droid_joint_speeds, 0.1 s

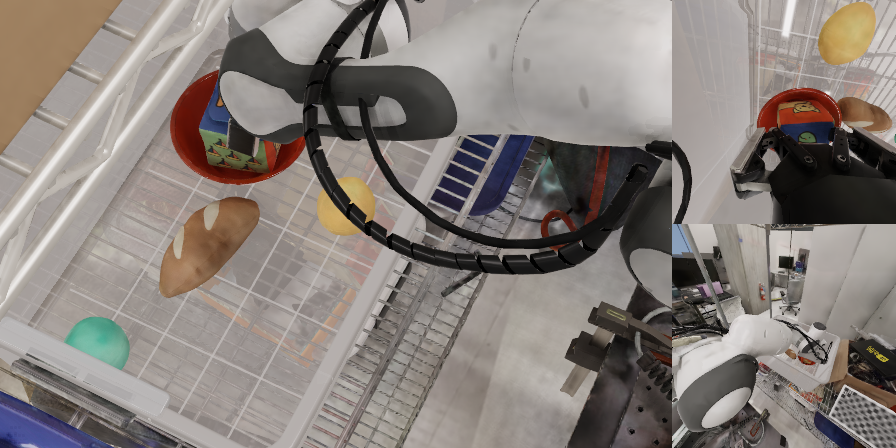R joints -7 65 -6 -61 14 134 -31, 795 -133 70, 15 5 -99, -22 97 2, 70. Camera 373 419 1108, 24 -41 -88, -87 -50 0

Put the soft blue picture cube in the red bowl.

[0.01, 0.04, -0.01, 0.02, -0.01, 0.04, 0.03, 0.59]
